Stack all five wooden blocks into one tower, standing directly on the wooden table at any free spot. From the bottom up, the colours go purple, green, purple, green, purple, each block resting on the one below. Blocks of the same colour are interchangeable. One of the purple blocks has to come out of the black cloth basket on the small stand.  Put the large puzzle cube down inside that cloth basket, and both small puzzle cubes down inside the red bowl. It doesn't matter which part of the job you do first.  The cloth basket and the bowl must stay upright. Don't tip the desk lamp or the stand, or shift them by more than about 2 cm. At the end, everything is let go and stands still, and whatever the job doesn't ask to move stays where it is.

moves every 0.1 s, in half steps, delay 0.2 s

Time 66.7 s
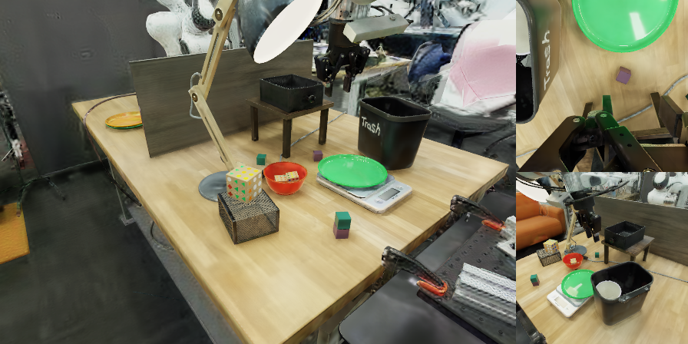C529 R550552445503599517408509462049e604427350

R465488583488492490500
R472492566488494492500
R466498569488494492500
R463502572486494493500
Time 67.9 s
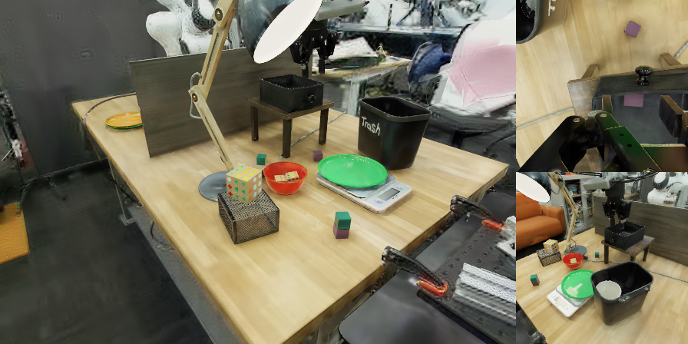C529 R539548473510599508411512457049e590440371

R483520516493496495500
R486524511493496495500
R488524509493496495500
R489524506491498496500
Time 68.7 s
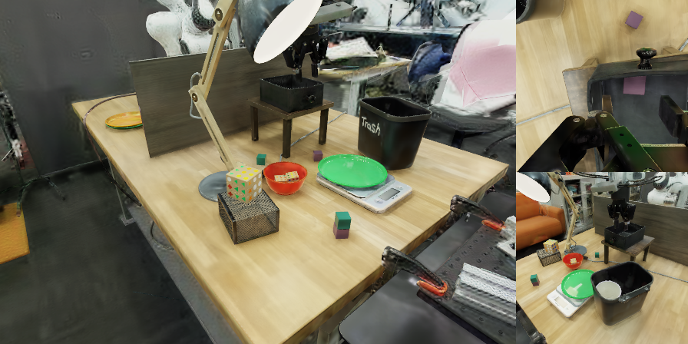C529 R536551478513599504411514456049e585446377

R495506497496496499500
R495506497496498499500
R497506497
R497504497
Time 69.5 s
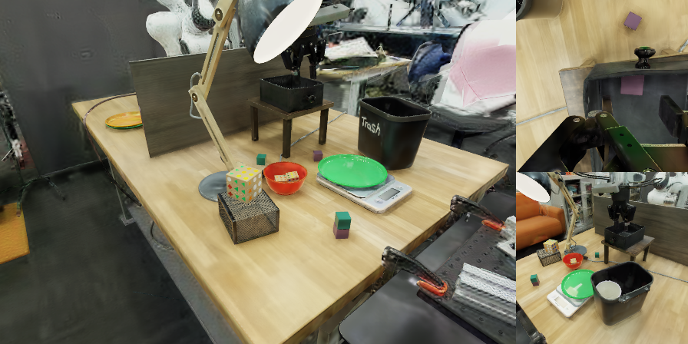C529 R535553478514599502412513455049e584447379

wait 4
R500506498498498500494
R500512498497498503494
R500514498
R502518500497498503500
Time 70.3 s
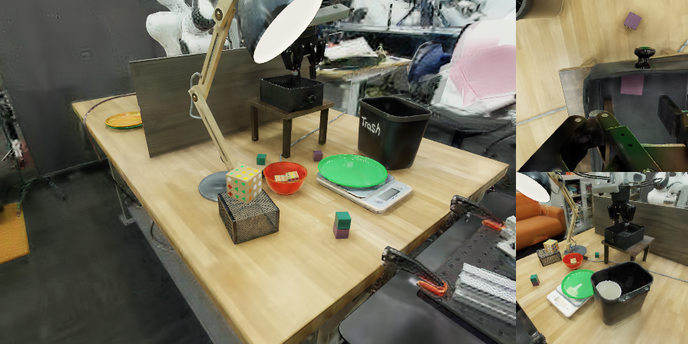C529 R535553478514599502412513454045e584448379

R502520502495498503500
R503518503
R503520503495498505500
R501520506495498505500
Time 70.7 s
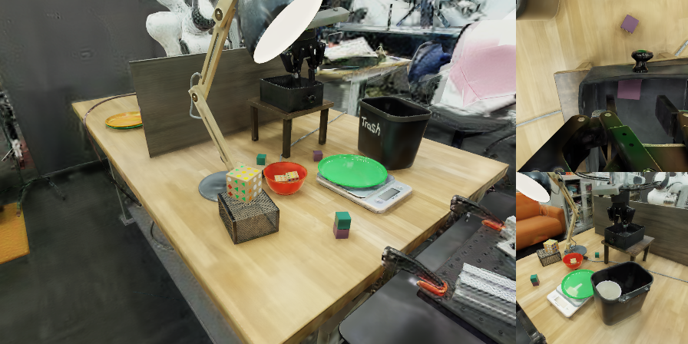C529 R535555477513599500412511453043e583448379

R501518506497498505500
R499518506497498505500
R497520505497498507500
R495518505497498507500
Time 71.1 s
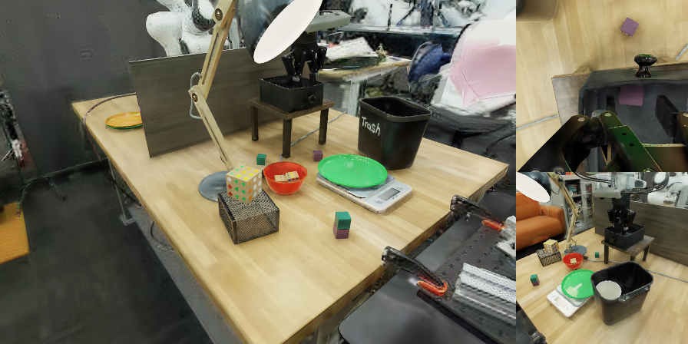C529 R535557477512599498413509452043e583449380

R495520507
R495520507
R493520508
R492520508
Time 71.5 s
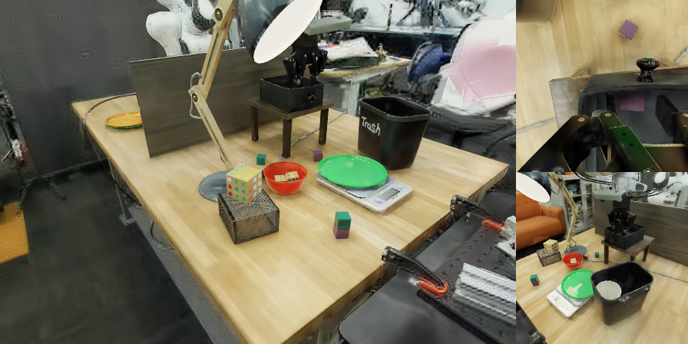C529 R536559476511599496413507451043e583450381

R492522510
R492520512505500505500
R492522512505500505500
R494522510505500505500
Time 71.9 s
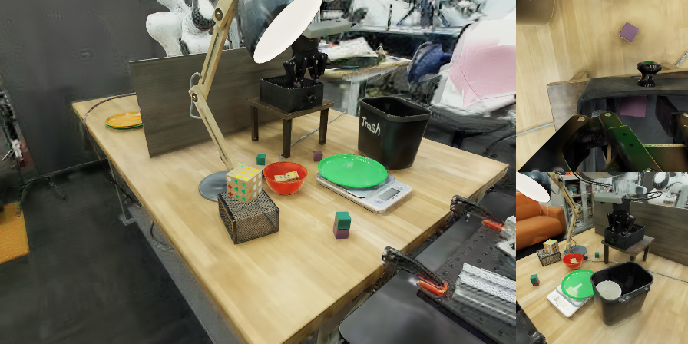C529 R536562476511599495413507451043e583451382

R494522510503500505500
R493520508503500505500
R493516508503500505500
R493512508503500505500
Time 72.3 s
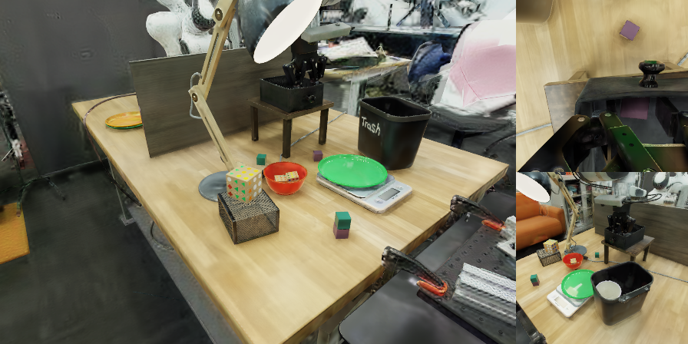C529 R536564476511599495413507451043e583452383

R493508508503500505500
R494506510505500505500
R494506510505500505500
R493506508505500505500
R497506505
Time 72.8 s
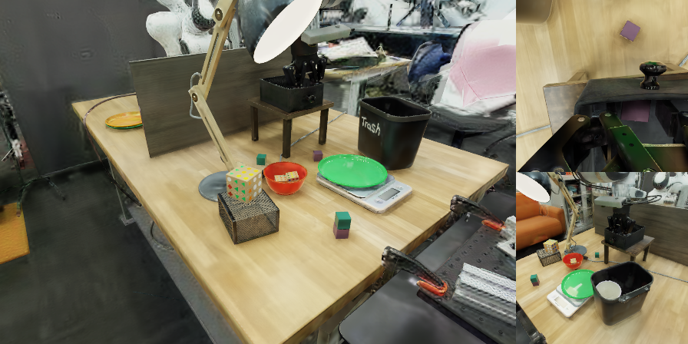C529 R536565476511599495413507451043e582452383

R500506502
R502504500
R503502497
R503500497
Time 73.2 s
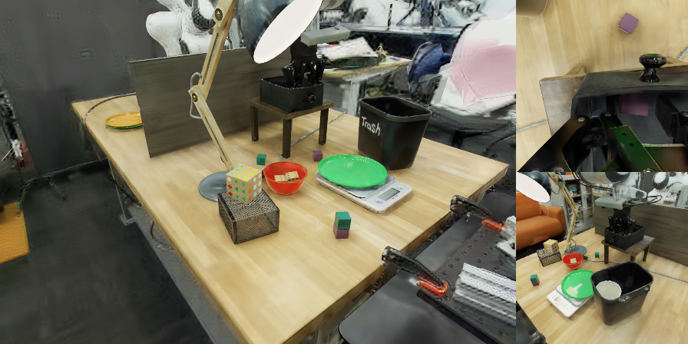C529 R535565478509600497413506451043e583452383

R503498497
R504496499
R504496499
R504496499
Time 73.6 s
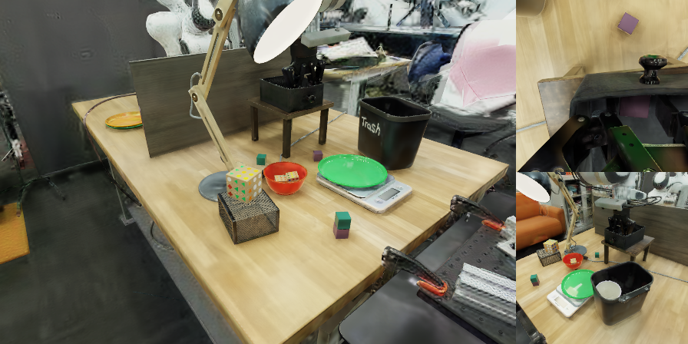C529 R535566477508600497413506451043e583452383

R502496498
R502496498
R502496498
R502496498
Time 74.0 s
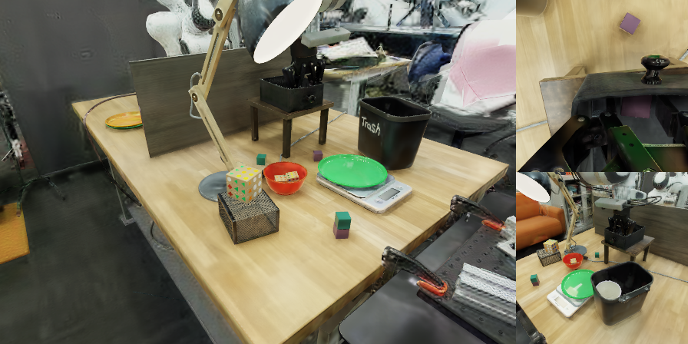C529 R535566478509600497413507451043e583452383

R502496498
hold
hold
hold
hold
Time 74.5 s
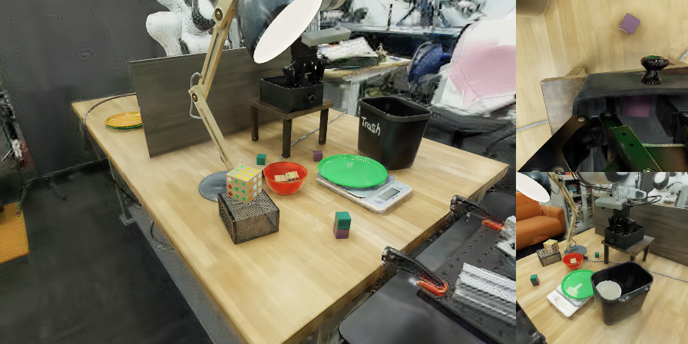C529 R535565477509600497413507451043e583452383

hold
hold
R498500500498500500460
R498500500498500500460
R498500500498500500460
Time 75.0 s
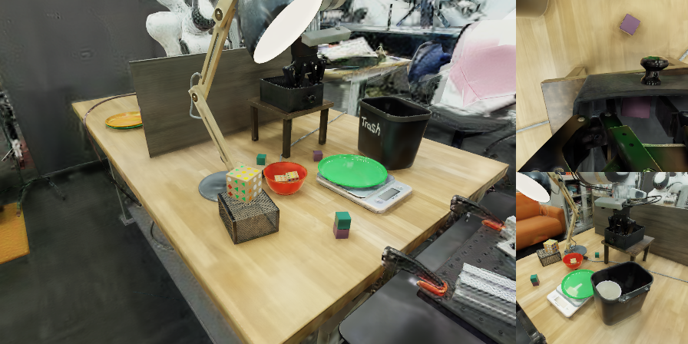C529 R535565477509600497413507451041e583452383

R498500500498500500471
R498500500498500500474
R498500500498500500474
R498500500498500500474
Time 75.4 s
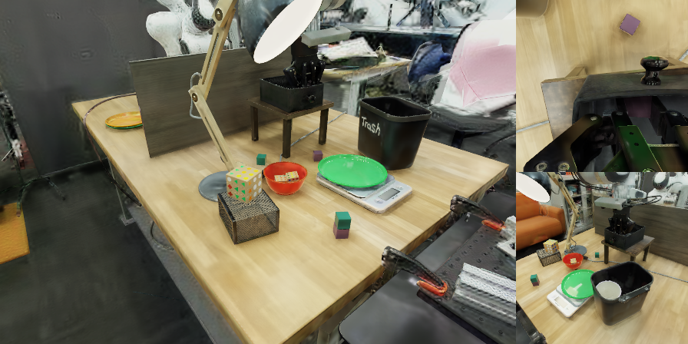C529 R536565477509600497413507451026e583452383

R498500500
R498500500
R498500500
R498500500
R498490500
R496480501
R496460501
R494442501
R494416501
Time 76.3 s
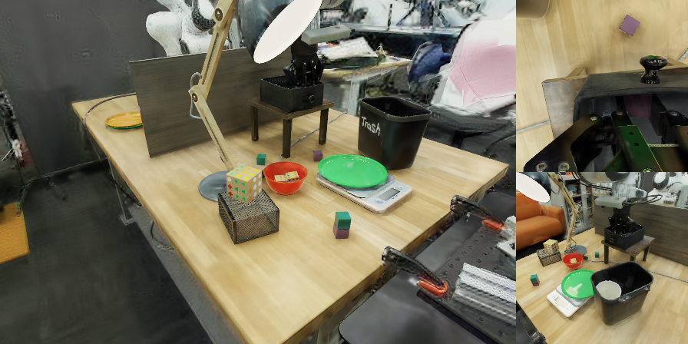C529 R535564477509599497413507451026e584451383

R494396499
R497378486500506500490
R500368473498512500490
R513382440498518500490
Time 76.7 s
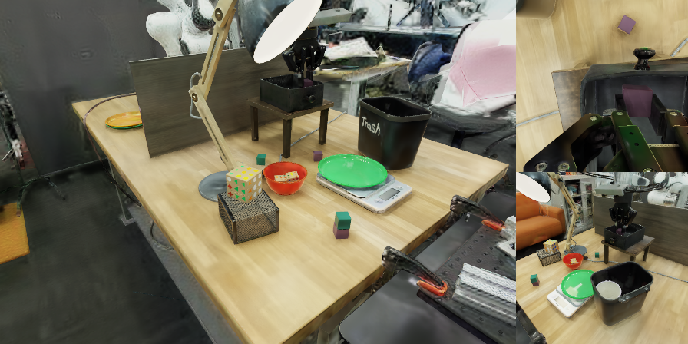C529 R535553478509599496413506452026e585449381

R521400411498520500490
R527438392498520500490
R533468380498518500490
R535488382498516500490
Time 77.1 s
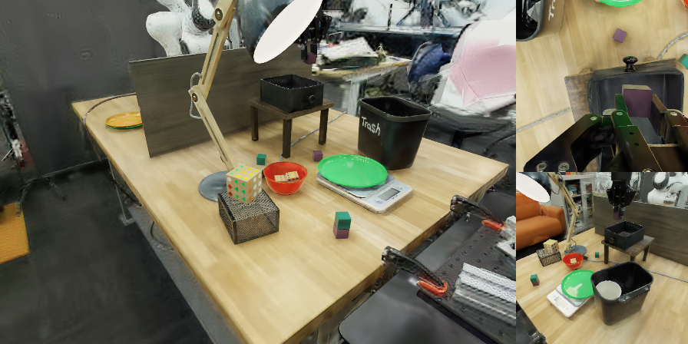C529 R536534472509599495409506458026e589442374

R537502381498514502490
R536508385501514504490
R533512390503514505490
R530516393503514505490
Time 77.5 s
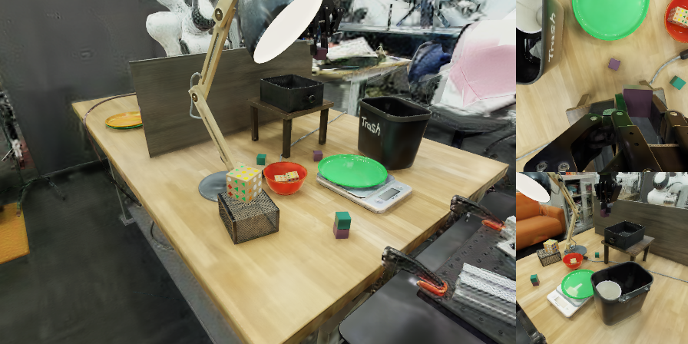C529 R540531457511599491407507464026e594434364

R530520393506514507490
R526522396506514507490
R526524396506514507490
R524526394506514507490
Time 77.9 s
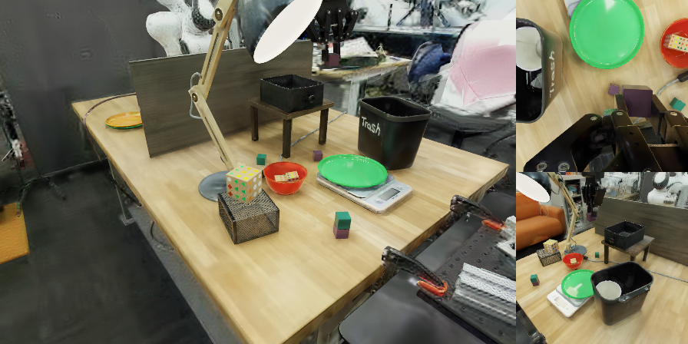C529 R545532443511599489405507470026e601429355

R523528399506512509490
R521532399506512509490
R521534399506512509490
R519534402506512509490
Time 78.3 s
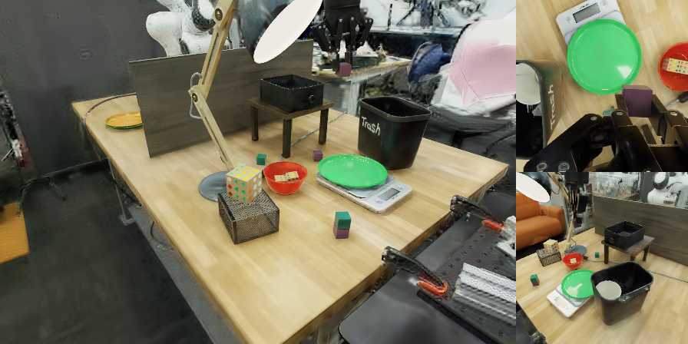C529 R549536429510599488403507475026e607426345

R515536400508512508490
R513538401508512508490
R511540403508512508490
R512542405508512508490
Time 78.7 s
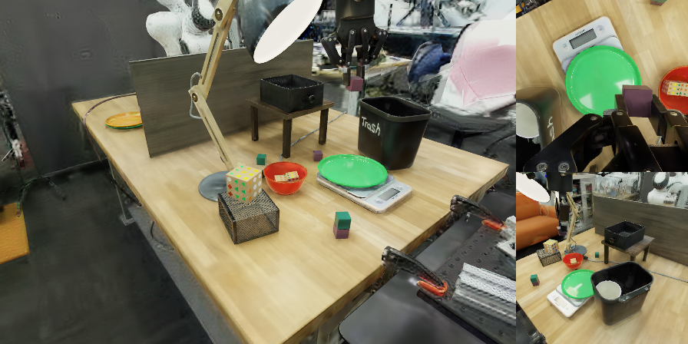C529 R552540415509599487402506479026e612425337

R510544406508512510490
R509544410508510510490
R505548411508510510490
R501552412508510510490
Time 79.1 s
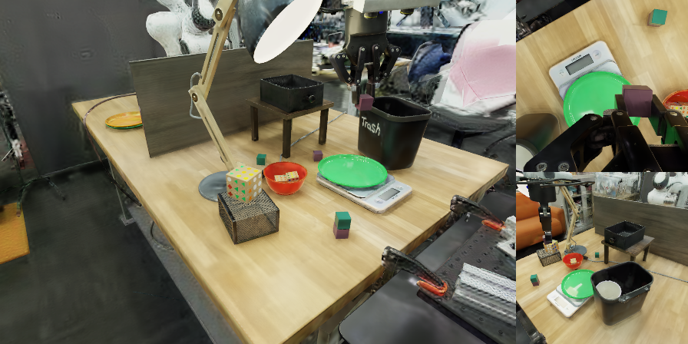C529 R554547402508599488402506484026e617424330

R497552415506510509490
R490558418506510509490
R485562423508510508490
R480564429508510508490
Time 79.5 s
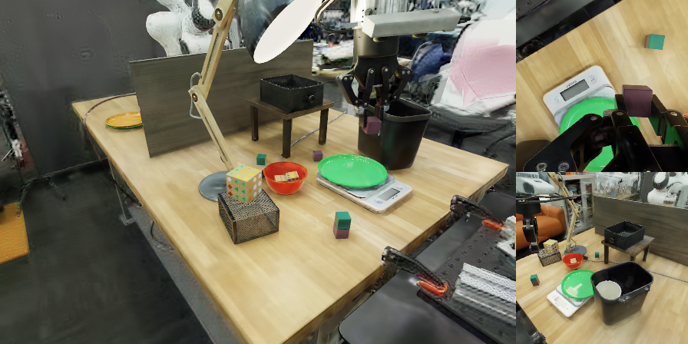C529 R554554389507599488401505487026e620425325

R470570439508510508490
R461576451506508509490
R456578460506508507490
R466562475503506505490
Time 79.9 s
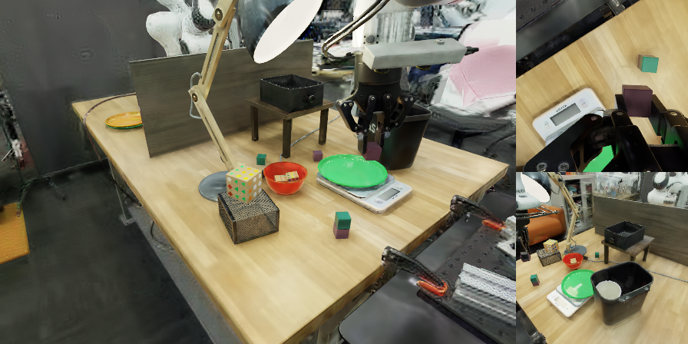C529 R551563379505599490401504491026e619425325

R467558489503506505490
R467552497503506505490
R466548501503506505490
R466544501503506505490
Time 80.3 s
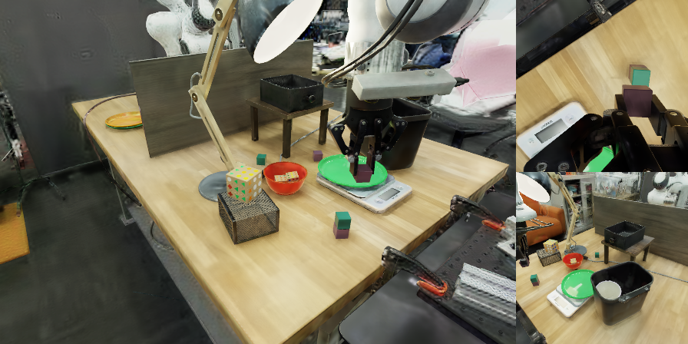C529 R548571375503600492400503492026e613424330

R468536503503504505490
R472530502503504505490
R476528503503504503490
R478526503503504503490
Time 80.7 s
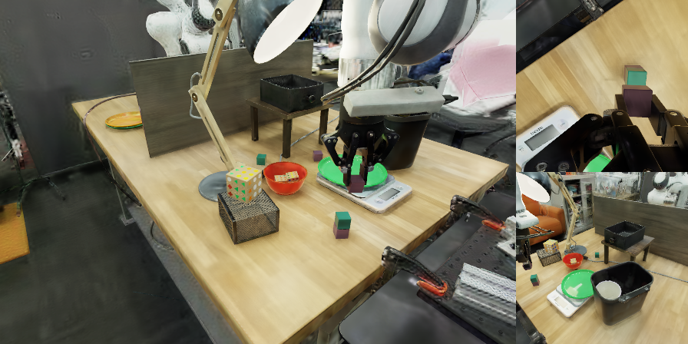C529 R545577375503600492400502494026e607425335

R480524502503504503490
R480526504503502505490
R482522504503502505490
R484518503
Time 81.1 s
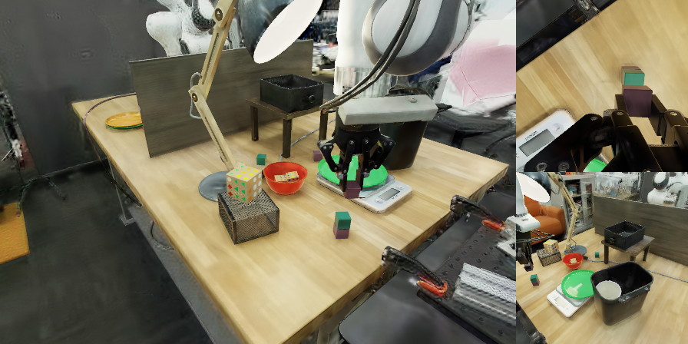C529 R544580375503600492400502495026e603426338

R486512503
R486508503
R486504503
R486504503
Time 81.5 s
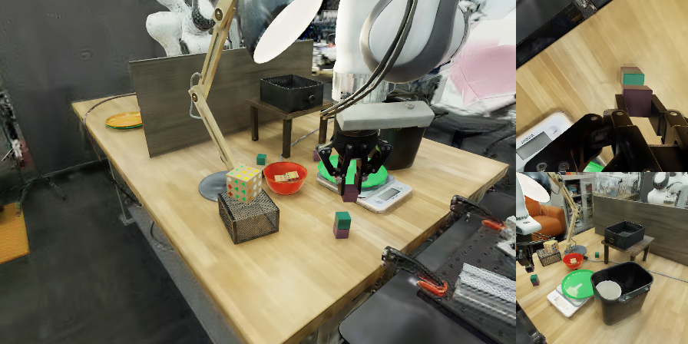C529 R543582375502600492400502495026e601426340

R490504500
R494504499
hold
hold
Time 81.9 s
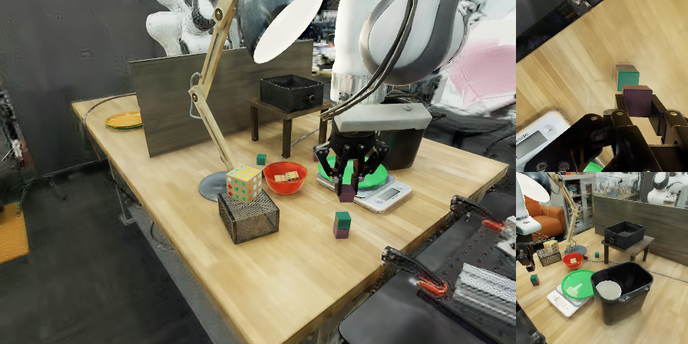C529 R542582376501600493400500495026e600426341

hold
hold
hold
hold
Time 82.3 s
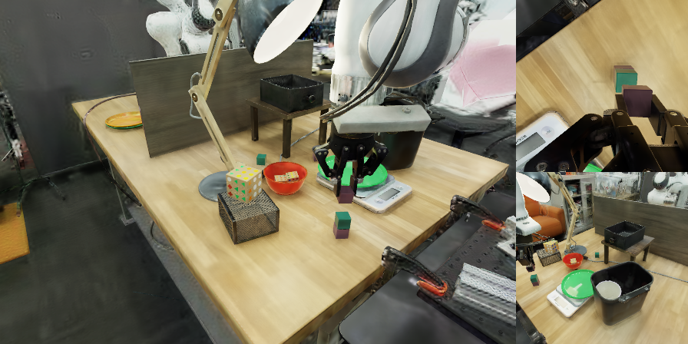C529 R541583375500600493400500496026e600427341

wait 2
R502504498
R502510498
R503512497
R503518495
